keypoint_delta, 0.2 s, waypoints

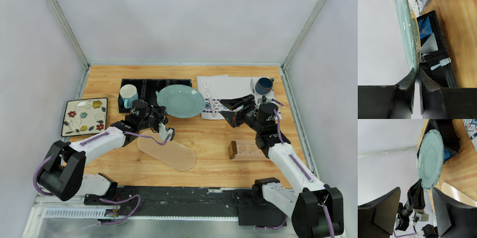R 175 724 479, -50 29 82, 16 96 -24, 55. L -72 795 512, 68 49 54, -32 87 -38, 7. Camera 947, -1 86 51, 100 1 0

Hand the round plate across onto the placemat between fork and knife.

R479503493489501495493509489 L505480504511478509505488501
